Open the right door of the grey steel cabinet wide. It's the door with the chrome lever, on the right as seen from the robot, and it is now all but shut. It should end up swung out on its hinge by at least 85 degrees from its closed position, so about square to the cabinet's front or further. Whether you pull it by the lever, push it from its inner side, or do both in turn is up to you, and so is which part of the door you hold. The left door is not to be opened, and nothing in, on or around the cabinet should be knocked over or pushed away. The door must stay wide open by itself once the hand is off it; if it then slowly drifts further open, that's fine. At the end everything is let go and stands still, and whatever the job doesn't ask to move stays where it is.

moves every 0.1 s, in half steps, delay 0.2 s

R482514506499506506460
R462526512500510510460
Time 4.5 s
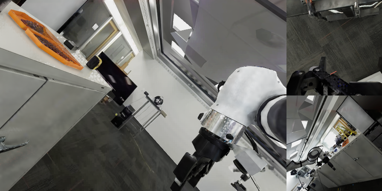C503 R569531337532595506430528434088e652428288

R442542520498516516460
R429554525498522520460
R420560529497526522470
R439546523496520518480
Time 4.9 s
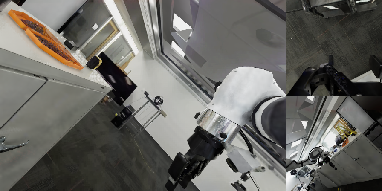C503 R564534338527596506427525437059e650428290

R435544522496520518491
R429542525496522519500
R418544528497526522500
R433534524496520518500
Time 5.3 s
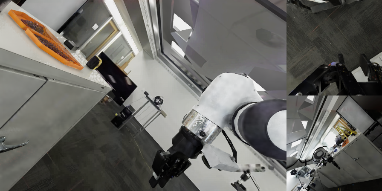C503 R555542341519598504419517443034e643428295

R431538525494522517500
R424542526496522519500
R415548530495524521500
R433538524496520516500
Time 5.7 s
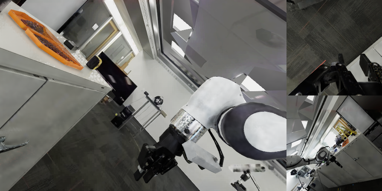C503 R546548344510600502413509451034e638429299

R431540525494520517500
R426542528496522519500
R415546532495524521500
R434538528496520516500
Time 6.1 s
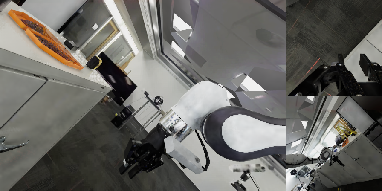C503 R537555347501600501409501458034e632431305

R430542529496520518500
R423544530496522519500
R414548534497524522500
R432538528496520516500
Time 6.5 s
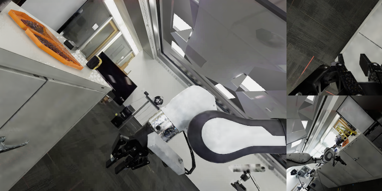C503 R528561350492600501406493466034e626434310

R430542529496520518500
R423544530496522519500
R415550532497524522500
R431540525496520516500
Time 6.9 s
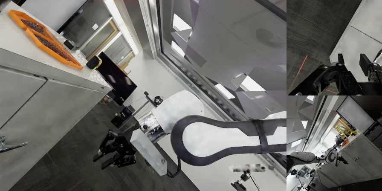C503 R519567354483599501405484475034e619438315

R428546527496520518500
R422546529498522520500
R410550533497524522500
R429542525498518516500
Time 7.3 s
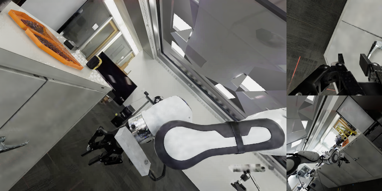C503 R510574357474597502405475484034e613443321

R424546526496520516500
R420548529498522520500
R410550535497524522500
R428542529498518518500
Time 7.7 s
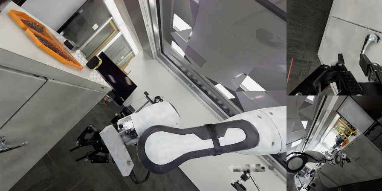C503 R501580360466594504406466492034e606449325

R425548530498520518500
R421548533500522518500
R414550534499524520500
R426542528500518516500
